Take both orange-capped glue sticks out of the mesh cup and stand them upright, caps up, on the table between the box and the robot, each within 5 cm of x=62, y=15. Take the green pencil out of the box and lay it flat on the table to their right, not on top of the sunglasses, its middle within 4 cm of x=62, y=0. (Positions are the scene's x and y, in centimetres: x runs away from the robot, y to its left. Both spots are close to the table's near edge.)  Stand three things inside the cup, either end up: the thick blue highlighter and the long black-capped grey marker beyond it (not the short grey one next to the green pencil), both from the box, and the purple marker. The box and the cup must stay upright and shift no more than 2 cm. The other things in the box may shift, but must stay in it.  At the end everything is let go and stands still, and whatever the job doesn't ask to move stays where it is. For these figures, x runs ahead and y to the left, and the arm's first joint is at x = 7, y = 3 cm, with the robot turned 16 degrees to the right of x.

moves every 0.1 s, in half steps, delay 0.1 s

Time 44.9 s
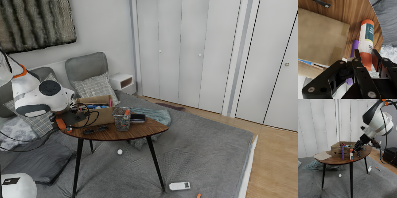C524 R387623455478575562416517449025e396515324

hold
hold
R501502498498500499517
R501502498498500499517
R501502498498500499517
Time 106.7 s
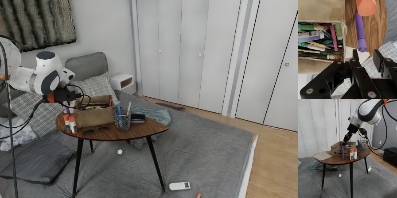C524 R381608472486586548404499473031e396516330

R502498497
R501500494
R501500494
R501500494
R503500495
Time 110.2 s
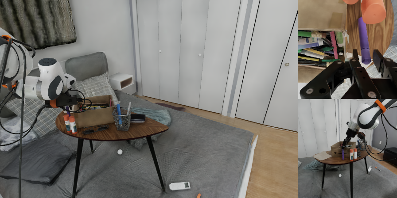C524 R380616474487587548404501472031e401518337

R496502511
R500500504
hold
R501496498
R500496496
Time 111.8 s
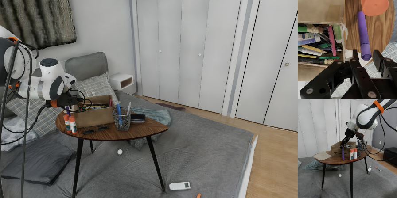C524 R379616477486586549404500472031e402519339

R501504494
R502502497
hold
hold
hold
R502500501499502502470
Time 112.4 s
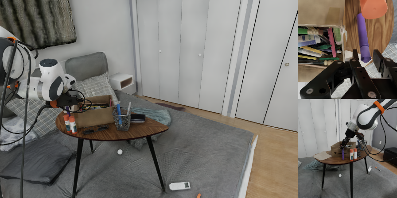C524 R379616476486586549404500472031e402518339

R500500500499500502470
R500500500499500502473
R500500500500500500484
R500500500498500499485
R498500499498500499485
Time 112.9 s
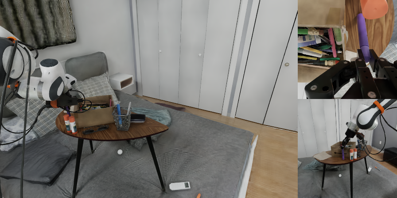C524 R380616476486586549404500472016e401518338

R498500499498500499485
hold
R496464500
R494428499
R491388499
R489360498502502501490
R489346496502504501490
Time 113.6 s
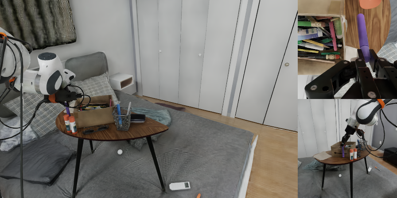C524 R379607476486587548404500473016e399517334

R490342494502506501490
R520358489502508501490
R550374485501512503490
R596420481500514504490
R628458479500514504490
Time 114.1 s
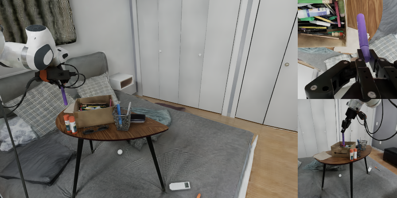C524 R382581473490587549403501477016e391515324

R645490480501512503490
R651506478501510503490
R648512475501510503490
R643512472501510503490
R642508471502510501490
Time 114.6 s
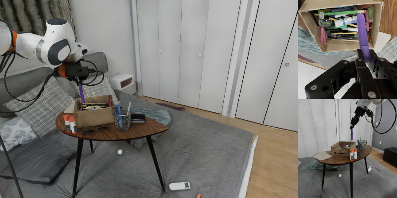C524 R410577469493587550401500486016e392515320

R640506470502510501490
R641508472502510501490
R641510475502510501490
R635516483501506503490
R626524494
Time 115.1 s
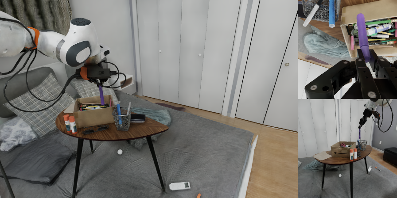C524 R438577462498586550400501494016e395514320

R610530506
R598530517
R576524525
R557518528
R534510529
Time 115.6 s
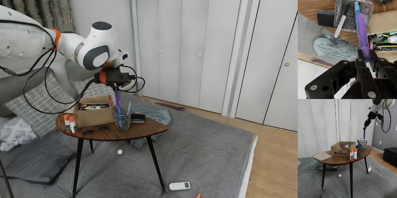C524 R457582458499587550400501495016e401515322

R517506526
R509504524
R509504521
R507504520
R507506520
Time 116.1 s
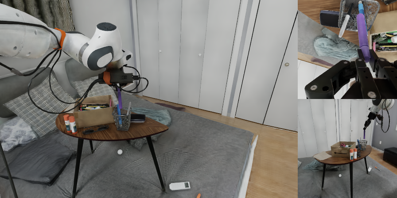C524 R459582459498587550400501495016e403515324

R508506518
R505506515
R504502509
R502500504
hold
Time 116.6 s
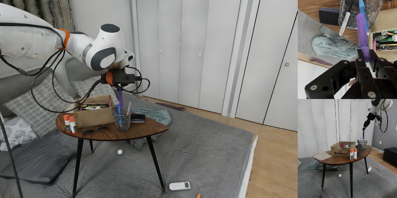C524 R460583462496586550400499494016e405515326

R498496496
R498498496
R499498495
R499500495
R499500495
R498498496
R498498496
R498498496
R498498496
R498500496
R498500496
R498502496
R499504497
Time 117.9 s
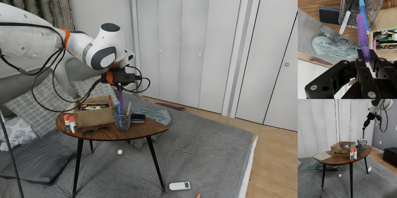C524 R460582462496586551400499494016e405515326

R499504497
R499504497
hold
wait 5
R501522503
R501544503
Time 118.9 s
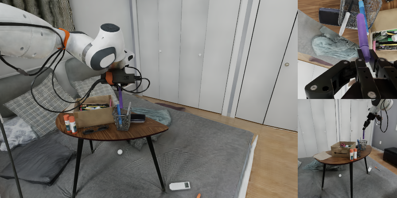C524 R460583462496586550400499494016e405515326

R501576503
R503602506
R504618509
R505626512
R506608513
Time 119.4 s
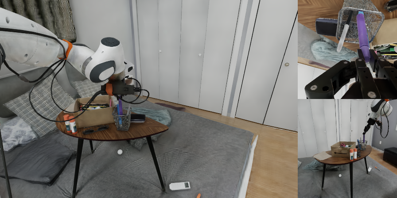C524 R459597460496587550400499495016e406516327

R508586514
R507562516
R507546516
R504534516
R504528516
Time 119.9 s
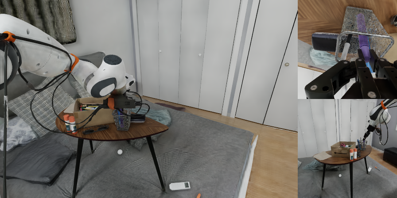C524 R460612460496587549400499495016e409517331

R504522516
R504518516
R504512516
R504508516
R504506516
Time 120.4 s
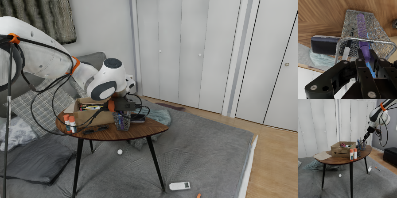C524 R460615460496587549400499495016e410517332

R504506516
R503506515
R502504513
R501502510
R502498508
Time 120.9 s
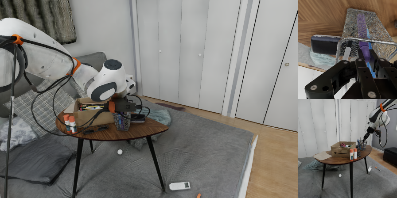C524 R460616461497586550400500494016e411518333

R501498505
R500498504
hold
hold
hold
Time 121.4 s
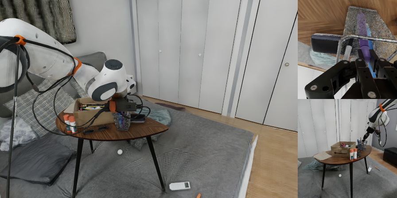C524 R460616462497586551400500494016e411518334

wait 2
R498500499500502500514
R498500499500502500511
R499500497500502500511
hold
R502472489
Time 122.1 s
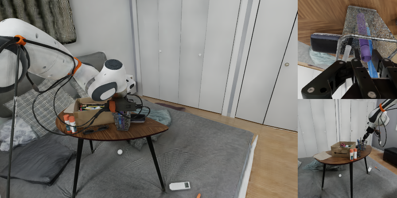C524 R460615462497586551400500494027e411518333

R502444480
R497414468498496499500
R493394457497492498500
R476380442490470494500
R462376434485450489500
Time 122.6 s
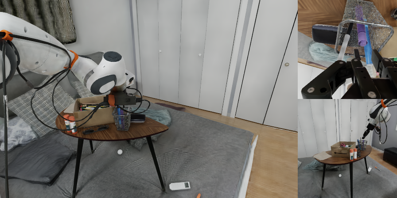C524 R459605461495586551400500491027e408517330

R447406451482434483493
R442440473480426479493
R435484501478422478495
R428514528477420480500
R426528545478418483500
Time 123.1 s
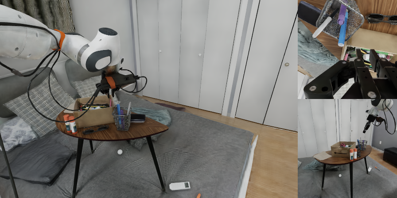C524 R447590456485591539413507451019e404515326

R429534556478418483500
R433534561478418483500
R437530561478418483500
R436528563478420483500
R438524564479420484500
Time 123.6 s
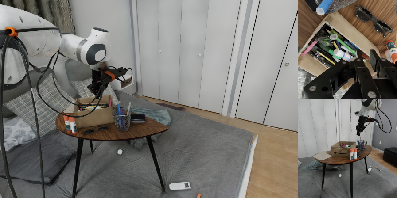C524 R430595465481597518451506413019e409519339

R438524564480420482500
R438524564480420482500
R440526565479420481500
R439528566479420481500
R454550556481436485500
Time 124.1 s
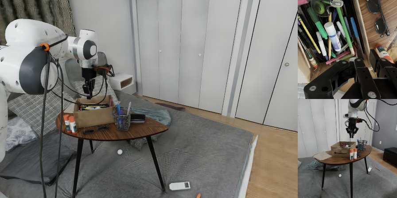C524 R414600474489599498501498400019e413529356

R468572544485450489500
R490582525491470492500
R508580509494484494500
R519556504498492496500
R519538499500496496500
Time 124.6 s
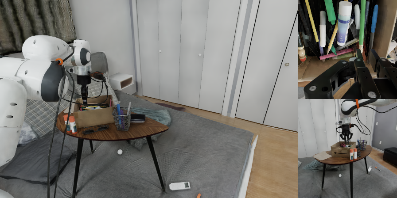C524 R405613480494599488527490404019e411539369

R520520498501498494500
R519510495501498494500
R519504495501498494500
R519502495501498494500
R519502495501498494500
R519502495501498494500
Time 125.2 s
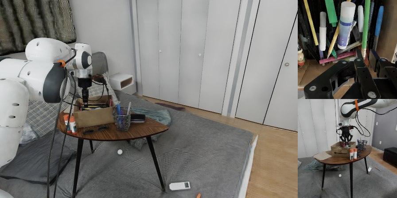C524 R406616480494599488528490404019e412540370

R516502496
R510500494
R506498494
R501496494
R500496496
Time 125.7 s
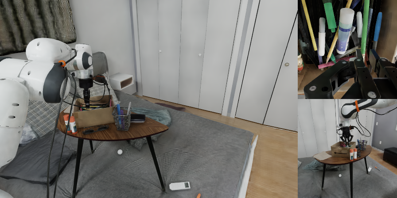C524 R408617480496599488528490405019e412539370

R499496497
hold
hold
hold
hold
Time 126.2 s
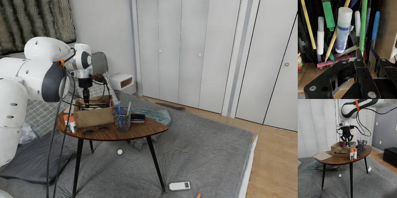C524 R408617480497599488528490405019e412539369

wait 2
R499506502
R499512502
R499514502
R500518500
R500520500
R500518500
R500518500
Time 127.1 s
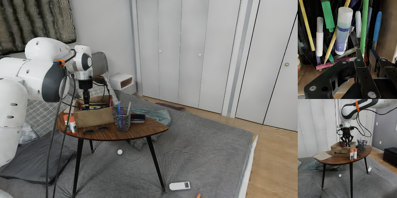C524 R408619479497599488528490405020e412539369

R500518500
R500518500
R500518500
R500520500
R500518500
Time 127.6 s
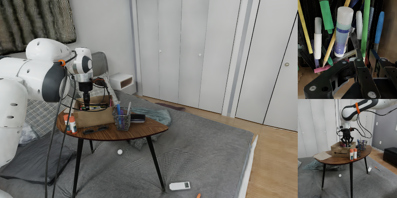C524 R408622479496599488529490405020e413539369

R500518500
R500520500
R500518500
R500512500
R501508503
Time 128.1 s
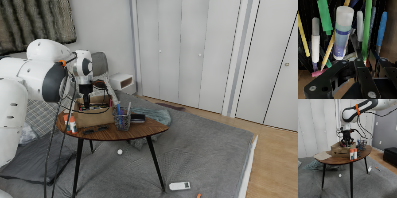C524 R407625479496599488529490405020e413539369

R501504503
hold
hold
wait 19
R499498502500500500481
R499500502500500500481
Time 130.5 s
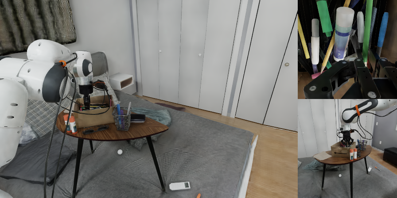C524 R407626479497599488528490405018e413539369

R500500500500500500485
R500502500500500500493
R500502500500500500493
R500502500500500500493
R486498496
R474494492
R460488489
R451484485
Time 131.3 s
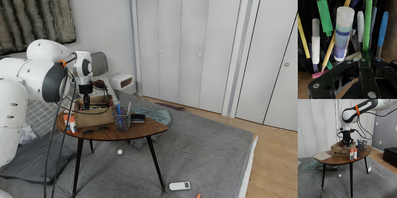C524 R407625479497599489528490404007e412539369

R456468484
R468452484
R484428484
R497410482
R508382474498506503493
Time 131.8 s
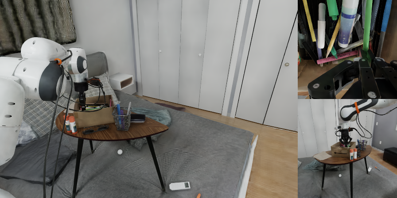C524 R402620480498599490528491405007e410537368

R515362467501506503493
R521384427502510504493
R527414384505514503493
R533450346506516501493
R537478320507516500493
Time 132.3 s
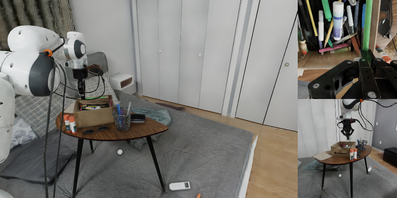C524 R406601475498600493523494403007e408531360

R539502308509516496493
R540516302509514496493
R542560328509512496493
R544598359507510495493
R541634401505506499493
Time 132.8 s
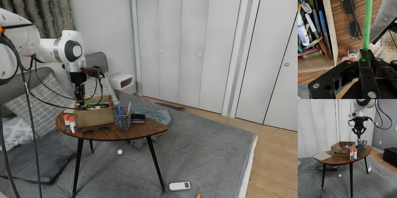C524 R413600450499600498514499401007e402517335

R535656435
R526650459
R521638475
R515616486
R514598492
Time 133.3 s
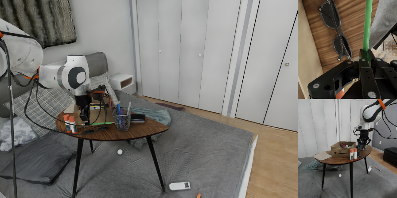C524 R419625443499600500511500401007e402517332

R512572491
R510554490
R509532489
R508518486
R507508483
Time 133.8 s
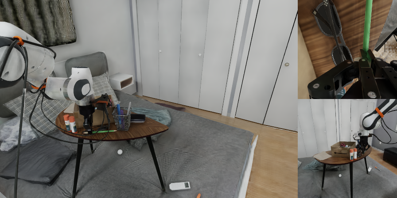C524 R420637444498600500512501401007e406519338

R506506482
R506506482
R506506482
R505502484
R502498489
